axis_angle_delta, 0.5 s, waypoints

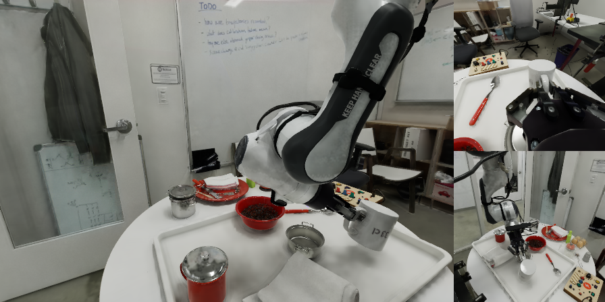R 465 -47 129, -29 -80 -53, -94 34 0, 16. Camera 225 436 415, 85 -46 -25, -48 -88 -3

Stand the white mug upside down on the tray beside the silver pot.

position: 0.7 0.4 -4.5; rotation: -0.93 0.35 -0.03 15.7; gripper: 0.0
